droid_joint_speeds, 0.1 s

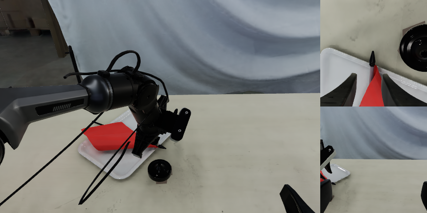R joints 4 1 0 15 10 -11, 184 -266 219, 99 12 -9, 11 -99 -6, 100. L joints -39 132 -108 10 49 71, 440 -33 76, 38 -14 -92, -82 41 -40, 28. Camera 20 -52 482, 81 2 -59, 1 -100 -1

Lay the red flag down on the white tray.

[0.00, 0.00, 0.00, 0.00, 0.00, 0.00, 0.00, -0.06, -0.42, 0.00, -0.02, 0.43, 0.02, 0.72]
